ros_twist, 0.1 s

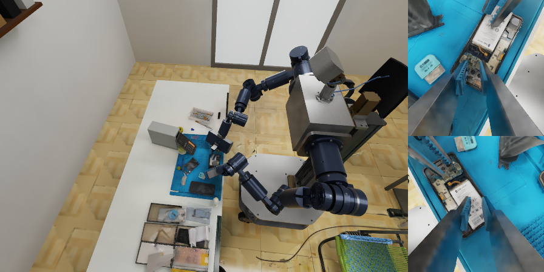R 455 14 28, 27 43 -86, 85 -53 1, 17. L 440 102 24, 25 -43 -87, -86 -51 0, 17. Camera 420 710 1197, 7 -59 -80, -99 -12 -1

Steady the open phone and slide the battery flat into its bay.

right_twist: {linear: {x: 0.001, y: 0.009, z: 0.005}, angular: {x: 0.00, y: 0.00, z: 0.00}}
right_gripper: {position: 0.017}
left_twist: {linear: {x: 0.000, y: 0.000, z: 0.000}, angular: {x: 0.00, y: 0.00, z: 0.00}}
left_gripper: {position: 0.017}
